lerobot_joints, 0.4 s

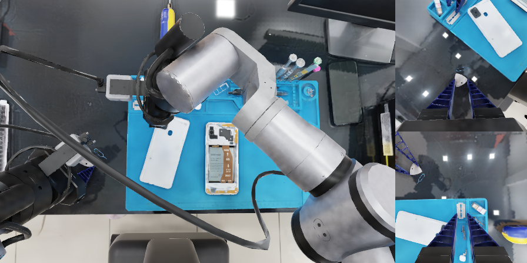R joints -70 -15 57 -51 -73 65 -138, 432 54 26, 0 40 -92, 100 0 0, 25. L joints -27 71 -59 -120 40 40 70, 299 178 10, 32 -37 -87, -74 -67 2, 32. Camera 301 11 693, 10 -11 -99, 1 -99 11
{"right_j1.pos": -69.6, "right_j2.pos": -14.8, "right_j3.pos": 56.6, "right_j4.pos": -50.8, "right_j5.pos": -72.6, "right_j6.pos": 65.4, "right_j7.pos": -137.9, "right_grip.pos": 24, "left_j1.pos": -27.0, "left_j2.pos": 70.5, "left_j3.pos": -59.3, "left_j4.pos": -120.1, "left_j5.pos": 39.7, "left_j6.pos": 40.0, "left_j7.pos": 70.0, "left_grip.pos": 31}

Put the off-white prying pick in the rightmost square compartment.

{"right_j1.pos": -69.5, "right_j2.pos": -18.5, "right_j3.pos": 56.1, "right_j4.pos": -56.8, "right_j5.pos": -73.1, "right_j6.pos": 67.9, "right_j7.pos": -135.7, "right_grip.pos": 25, "left_j1.pos": -28.0, "left_j2.pos": 72.8, "left_j3.pos": -58.2, "left_j4.pos": -123.1, "left_j5.pos": 41.0, "left_j6.pos": 41.2, "left_j7.pos": 69.2, "left_grip.pos": 29}
